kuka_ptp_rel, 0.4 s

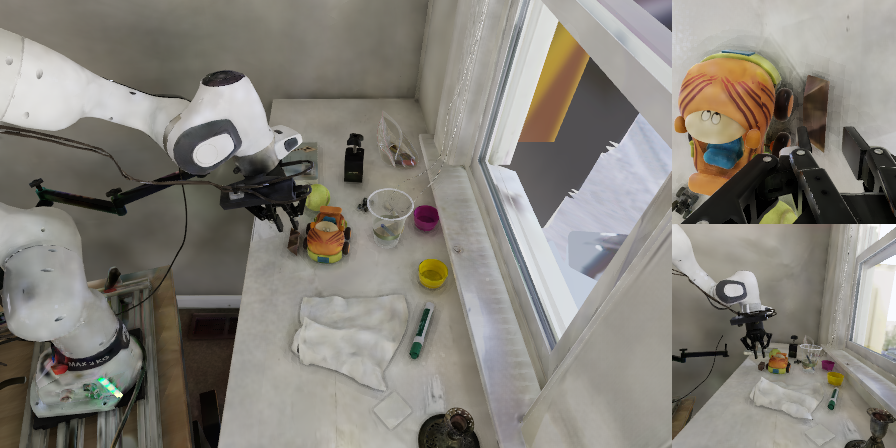R joints 5 -27 8 -155 -7 140 -50, 420 75 55, 22 -9 -97, -90 36 -24, 31. Camera 300 -603 742, 22 67 -71, 95 -32 0

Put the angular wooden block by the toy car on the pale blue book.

PTP_REL {A1 -0.22, A2 1.24, A3 0.15, A4 -0.18, A5 -0.36, A6 1.40, A7 0.35}
GRIP(30.7)
